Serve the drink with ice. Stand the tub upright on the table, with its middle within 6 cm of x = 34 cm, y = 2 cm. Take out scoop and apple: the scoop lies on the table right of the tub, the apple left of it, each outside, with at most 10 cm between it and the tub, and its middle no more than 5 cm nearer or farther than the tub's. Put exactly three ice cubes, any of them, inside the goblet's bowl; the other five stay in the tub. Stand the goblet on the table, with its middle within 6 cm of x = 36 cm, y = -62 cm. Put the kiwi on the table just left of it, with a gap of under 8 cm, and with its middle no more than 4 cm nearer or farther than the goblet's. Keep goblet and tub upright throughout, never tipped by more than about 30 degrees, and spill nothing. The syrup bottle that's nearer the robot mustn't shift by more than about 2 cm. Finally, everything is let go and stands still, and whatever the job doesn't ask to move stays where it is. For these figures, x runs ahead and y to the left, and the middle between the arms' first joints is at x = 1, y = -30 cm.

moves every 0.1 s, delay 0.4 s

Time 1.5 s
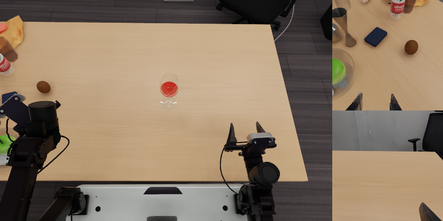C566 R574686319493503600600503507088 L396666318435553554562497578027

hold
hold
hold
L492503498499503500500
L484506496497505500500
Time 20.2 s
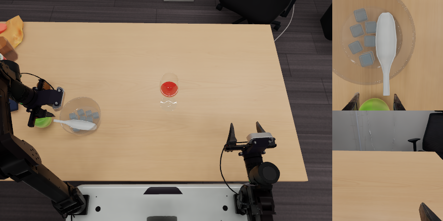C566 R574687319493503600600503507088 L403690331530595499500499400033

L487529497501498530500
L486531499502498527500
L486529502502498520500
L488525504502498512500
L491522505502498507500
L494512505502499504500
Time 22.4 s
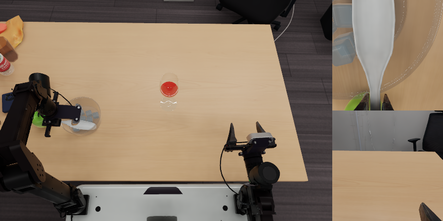C566 R574687319493503600600503507088 L400708329492600499501499400014

L537485488502480477490
L560494489503467485490
L565499491504457491490
L566502494504453494490
L563503496504450494490
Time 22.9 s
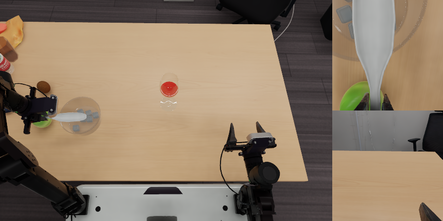C566 R574687319493503600600503507088 L395699328525597503512500401013

L561503496504449494490
L560504494504448495490
L560506494503448495490
L560507493503447495490
L549522494503455495490
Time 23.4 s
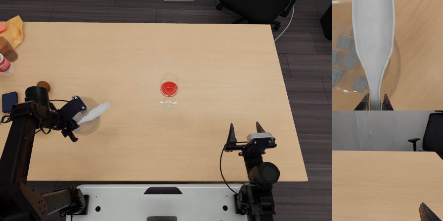C566 R574687319493503600600503507088 L425700322525594525569501427013

L536536495503463496490
L516545499502478498490
L507545503503490498490
L501532505503496498490
L502520505502499498490
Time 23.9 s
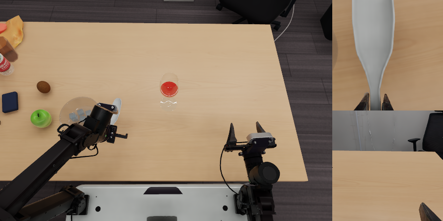C566 R574687319493503600600503507088 L452708318505592539599500487013

L503507505
L502503502
L501500500501501500514
L501500499500501500513
L501499499500501500511
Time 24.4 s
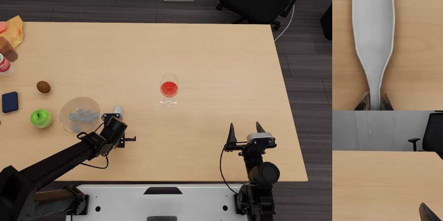C566 R574687319493503600600503507088 L455724318501592540600498502013

hold
hold
hold
hold
hold
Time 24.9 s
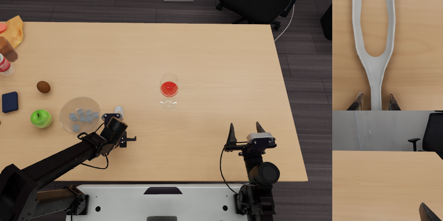C566 R574687319493503600600503507088 L455725319501591541600498502025

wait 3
L500492500500502500500
L500483500500503500500
L496466502500510500500
L491454503499516501500
L474458509499528502510
L459469513498537503510
L450482515497545504506
L451486517498550503500
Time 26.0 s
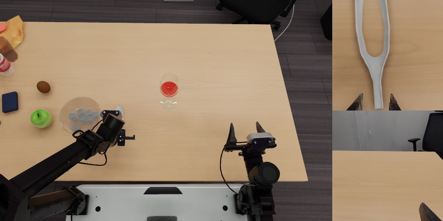C566 R574687319493503600600503507088 L454715319505591542600497495025

L451490518499551502500
L451490518499551501500
L454490517500549500500
L457491514499546500500
L469493508499535499500
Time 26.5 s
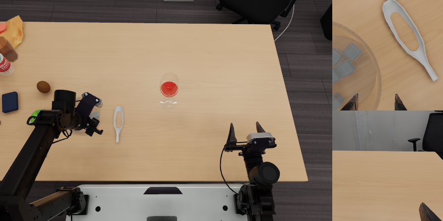C566 R574687319493503600600503507088 L432702328521593531583500444035

L480495504499526498500
L494497499499514497500
L501499498500506497500
L504499498500502497500
L503499499
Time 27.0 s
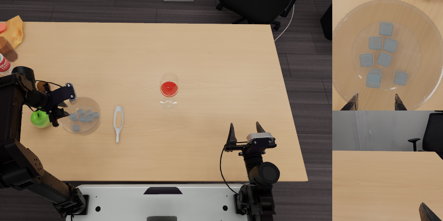C566 R574687319493503600600503507088 L410698336532594512534500406035

L503499499
L503499500
L503500500
hold
hold
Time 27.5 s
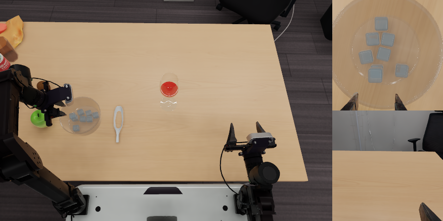C566 R574687319493503600600503507088 L408698336533594508526500403035

hold
hold
L500505501498500505500
L499508502497501510500
L497517504495501520500
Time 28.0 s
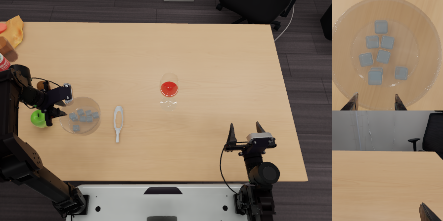C566 R574687319493503600600503507088 L409698336535593509526499403035

L495524506494501527500
L494527506496500524500
L493526506498499519500
L492524504499498511500
L495523504500499506500
L495521503501499503500
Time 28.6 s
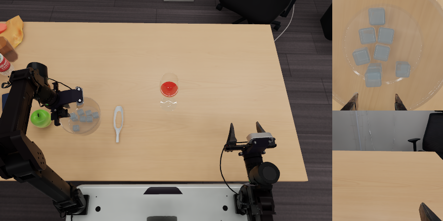C566 R574687319493503600600503507088 L410704337514599501522498402035

L496519503501499503500
L496511504501499503500
L497505502
L497500503501500502482
L497500502501500502482
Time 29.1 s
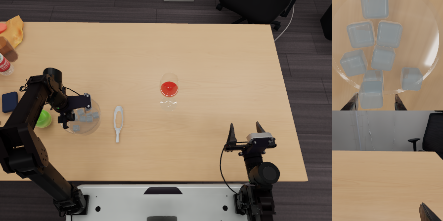C566 R574687319493503600600503507088 L409716338503600499522498403035

L497500501501500502489
L497500501501499502494
L497500501501499502494
L498500501501500502494
L498500501500500501504
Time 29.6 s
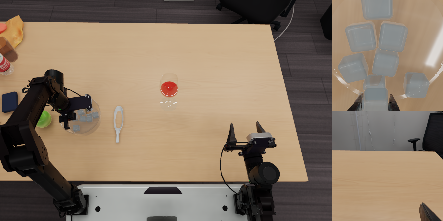C566 R574687319493503600600503507088 L409718338502600499523498403024

hold
hold
hold
hold
L501491500501499499500
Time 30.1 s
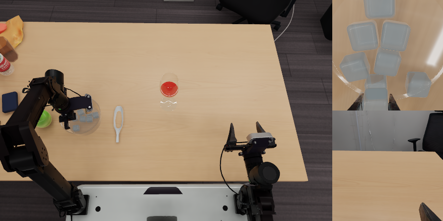C566 R574687319493503600600503507088 L409718338501600499523499403024

L501482499
L508462500503497497500
L516448502505495495500
L539449505508494492500
L558458507508493490500
L570465509508492489500
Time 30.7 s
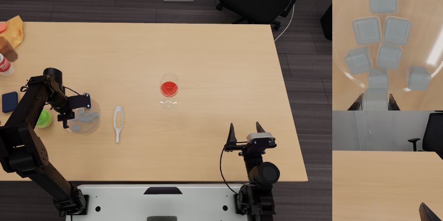C566 R574687319493503600600503507088 L408714339500600500524500403024

L570466511509490489500
L569466512509490489500
L569466513509489489500
L569466513509489490500
L568467513509490490500
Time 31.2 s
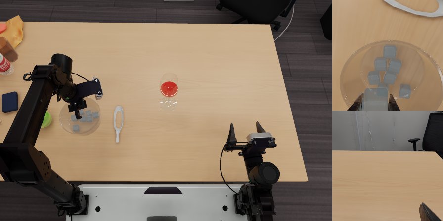C566 R574687319493503600600503507088 L429694343510599513533509406024

L567469514509489490500
L566469515509488490500
L569473514506486488500
L570477512503483486500
L567486509499480483500
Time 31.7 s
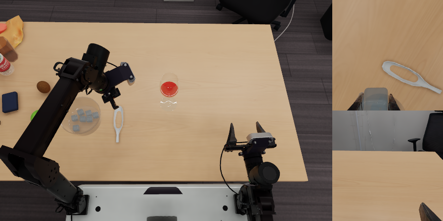C566 R574687319493503600600503507088 L461679348521594529546517413024

L563492506496478482500
L546496505496481485500
L532497503497485488500
L515496503499491493500
L507494503501496496500
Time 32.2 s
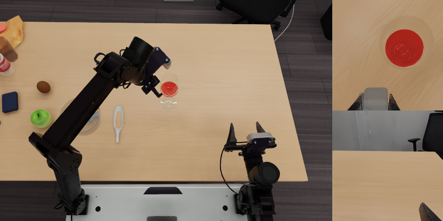C566 R574687319493503600600503507088 L494670354530587539567510427024

L503495502
L502496502
L502496502
L502496502
L502496501
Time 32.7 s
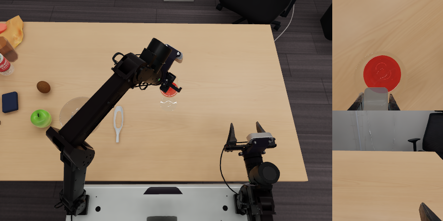C566 R574687319493503600600503507088 L504670354534585540579498438024

L501497501
L501497500
L501498500
hold
hold
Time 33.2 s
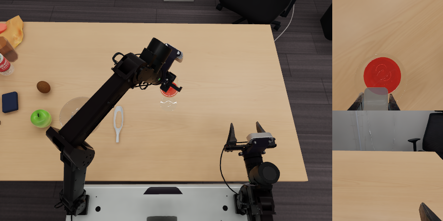C566 R574687319493503600600503507088 L505670355534584541579498438024

hold
L504501504
L510502508
L510511509498501502500
L506520505495501503500
L503523504495500504500
L503522504496500503500
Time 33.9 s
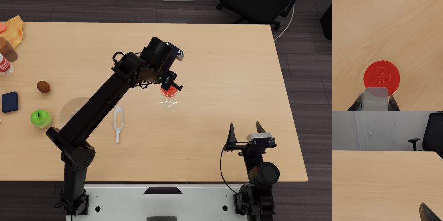C566 R574687319493503600600503507088 L506668356536583543579498438024

L503520504496500503500
L503519504496500502500
L501513502497500502500
L499507500
L498502499499500500514
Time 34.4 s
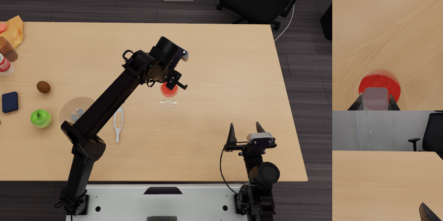C566 R574687319493503600600503507088 L509675359533586539579498438024

L498502499
hold
L499498500500500500492
L499499500500500500491
L499500499499500500494
